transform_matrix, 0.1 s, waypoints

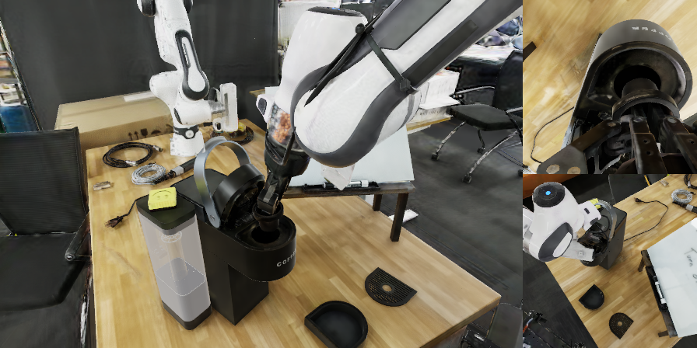R 550 48 320, 29 6 -95, -37 93 -6, 11. Camera 217 403 669, 61 -63 -48, -73 -68 -4
matrix: -0.881 -0.370 0.294 0.550 -0.369 0.927 0.060 0.048 -0.295 -0.056 -0.954 0.320; gripper: 0.011

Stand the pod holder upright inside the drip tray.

matrix: -0.845 -0.457 0.276 0.466 -0.436 0.889 0.139 0.037 -0.309 -0.003 -0.951 0.321; gripper: 0.051
